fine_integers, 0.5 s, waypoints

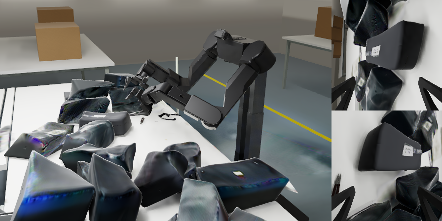R 505 -255 184, 65 26 -72, 76 -20 62, 99. L 547 -78 178, 52 -67 -53, -59 16 -79, 100. Camera 1003 1617 790, -33 -88 -34, -94 35 0
50491,-25497,18447,20019,18020,10231,9879,54748,-7751,17837,-13029,22861,-14518,9962

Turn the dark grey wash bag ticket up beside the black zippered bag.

50244,-26389,18209,20038,17977,9894,10000,55021,-6891,17711,-13129,22716,-14491,9969
